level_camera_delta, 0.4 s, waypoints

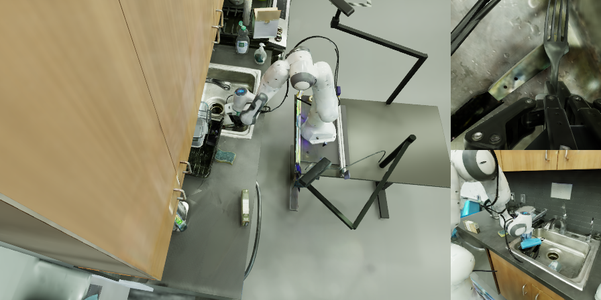R 84 1802 1083, -3 100 -5, 75 -1 -66, 9. Camera 1856, 1 89 45, 100 -1 0

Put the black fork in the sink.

R492512505500501502519
